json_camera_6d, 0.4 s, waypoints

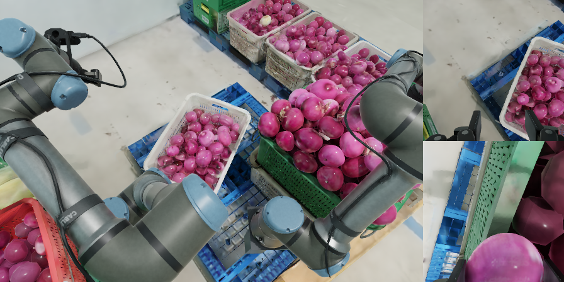R 731 -99 1058, -33 51 80, -50 62 -60, 78. L -390 -185 787, 1 4 100, 100 -3 -1, 50. Camera 1496, -1 -50 -87
{"right": {"position": [0.731, -0.099, 1.058], "rotation": [0.801, 0.597, -0.045, -0.498, 0.622, -0.605], "gripper": 0.078}, "left": {"position": [-0.390, -0.185, 0.787], "rotation": [-0.025, -0.999, 0.042, 1.000, -0.026, -0.008], "gripper": 0.050}}

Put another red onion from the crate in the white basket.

{"right": {"position": [0.739, -0.107, 1.052], "rotation": [0.800, 0.598, -0.045, -0.498, 0.620, -0.606], "gripper": 0.038}, "left": {"position": [-0.390, -0.185, 0.787], "rotation": [-0.026, -0.999, 0.041, 1.000, -0.026, -0.009], "gripper": 0.050}}
